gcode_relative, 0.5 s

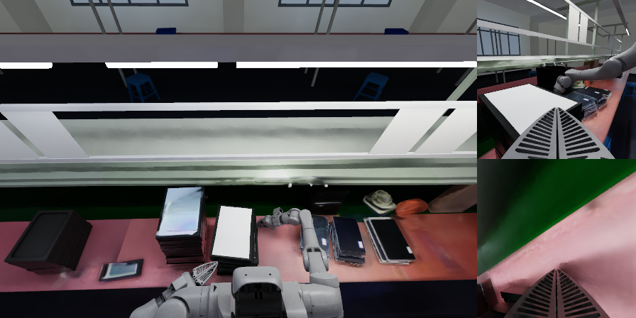R 519 -95 22, 20 59 -79, -38 -69 -61, 0. L 179 150 371, 60 -79 -16, -79 -61 2, 0. Camera -83 55 1399, 66 -2 -75, -2 -100 1

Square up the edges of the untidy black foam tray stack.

T1 G91 G1 X1.0 Y0.5 Z0.0 A0.2 B0.0 C0.1 S0.0
T2 G91 G1 X4.1 Y3.4 Z3.3 A-0.1 B-0.3 C0.3 S0.0
